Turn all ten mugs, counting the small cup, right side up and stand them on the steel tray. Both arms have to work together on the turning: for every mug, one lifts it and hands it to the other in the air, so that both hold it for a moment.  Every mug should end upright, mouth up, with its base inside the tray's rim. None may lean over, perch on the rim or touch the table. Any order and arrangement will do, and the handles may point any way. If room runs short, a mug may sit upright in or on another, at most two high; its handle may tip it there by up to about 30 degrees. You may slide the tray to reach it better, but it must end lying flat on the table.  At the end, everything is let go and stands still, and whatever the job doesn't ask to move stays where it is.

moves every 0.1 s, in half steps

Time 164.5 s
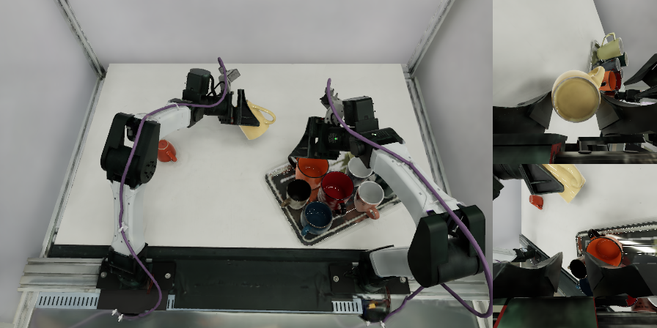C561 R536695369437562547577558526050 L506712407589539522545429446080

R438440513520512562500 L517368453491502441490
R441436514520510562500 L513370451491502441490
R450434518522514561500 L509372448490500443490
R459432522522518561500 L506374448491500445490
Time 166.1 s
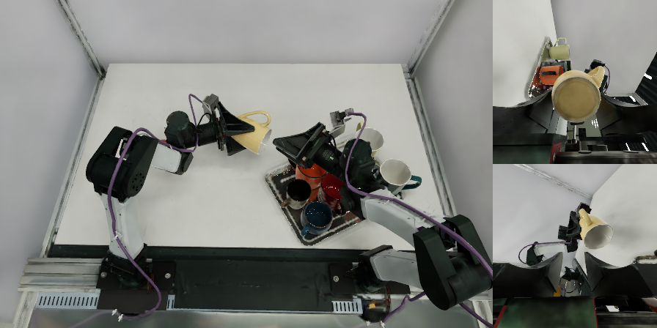C561 R521679368425500566523594527050 L506695384596501528502400496080

R495492507505506516500 L496442493509496481490
R499492510506506510500 L496442498513496483490
R500494512506506506500 L499440503520496486490
R500496512505504504500 L500442507522496487490
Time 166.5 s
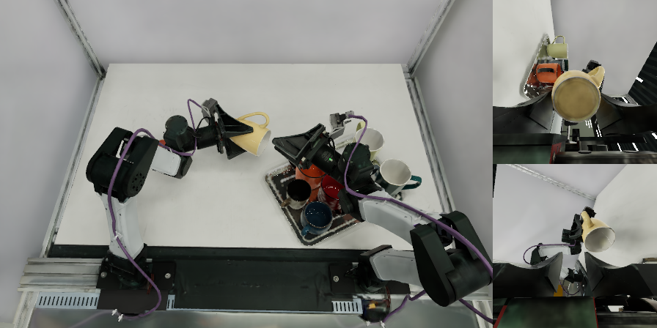C561 R520678368426496567519594527050 L505695383596500528499400502080

R502500511 L501444506523496489490
R501502509 L501444506526498489490
R501504509 L500448504524498490490
R501502506 L500456504521498492490
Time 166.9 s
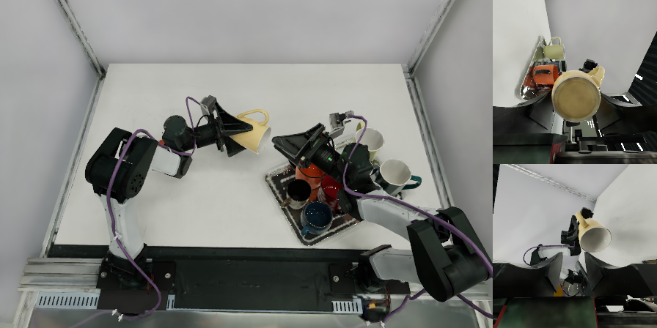C561 R520678369427494568518594528050 L505691383596495529496400496080

L501468506515498494490
L502482508510498497490
L502492508
L501500506
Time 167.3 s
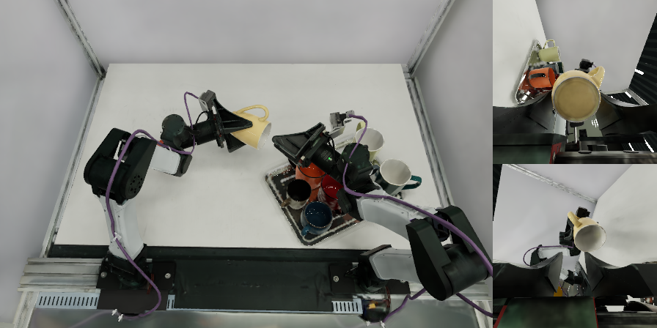C561 R520678369427493568518594529050 L505687383595491529494401490080

L500504504
L499506503
L501506502
L501508502
L501506502
L501506502
L501508502
L501508502
L500508500
L500508500
R484494509505494501500 L500508500
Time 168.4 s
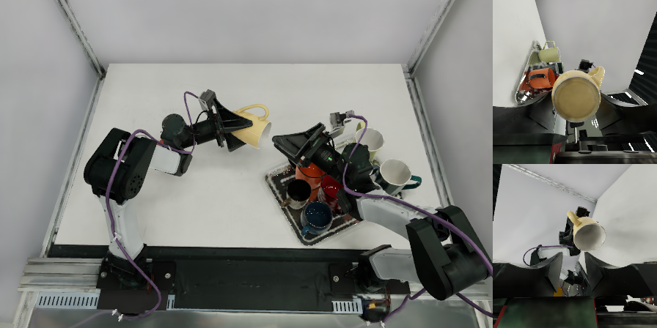C561 R520678369427493568518594528050 L505687384595491529494401490080

R467484519511488507500 L500506500
R453482539513492506500 L500506500
R443464550518496508500 L500504500
R439450545518498508500 L500504500
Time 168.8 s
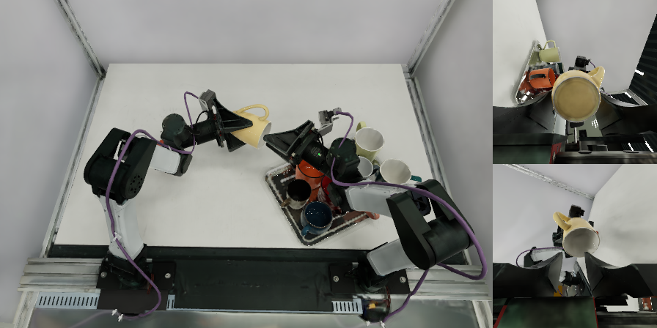C561 R515684374425497566519595526050 L505687384595491529494401491080

R441454542516502507500
R450462534512502505500
R457468530509504504500
R476468519509502504500
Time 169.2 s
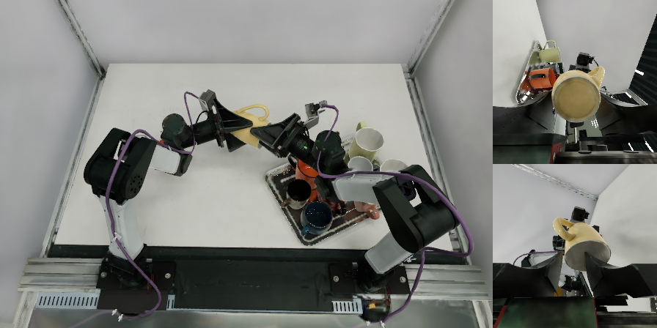C561 R506682378424494565518594528050 L505687384595491529494401491080

R492466510510500506500
R499470505509500504460
R499470505509500504460
R497470502509500504462
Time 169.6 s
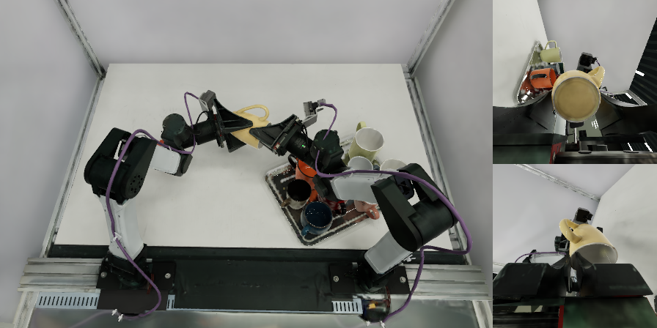C561 R505681379424492565517594530011 L505688384595492530495401492080

R498478504506500503489
R498480504504500502491
R499482505502500503492
R498482504502500503492
R498482504502500503492
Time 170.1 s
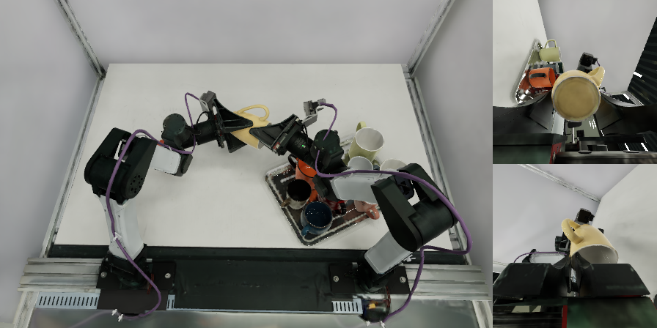C561 R505680379424492565517593532009 L506688384595492530494400494079

R498482504 L499498498504500500514
R499484503 L499498498505502501513
R499484503 L499498498505502501512
R501486497502498503495 L500502500
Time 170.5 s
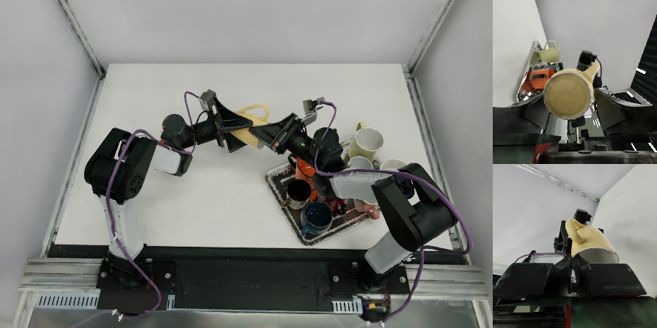C561 R505680380425493565518594530007 L506687384595491529494401488091

R501484497505498504495 L498502501493500500500
R500484496505498504495 L499502503493500500500
R500486496505498504495 L498502501493500500500
R510484497505496504495 L485500495493502500500
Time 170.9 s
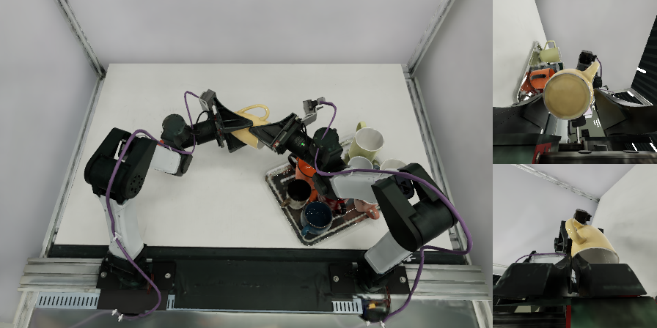C561 R505680380425493565517594530007 L506687383595491529494401488091

R520484495504496502495 L474498487495504499500
R532484500504496502495 L464500482495504499500
R541484503 L455500478
R553494520497500488495 L440522477489500513500
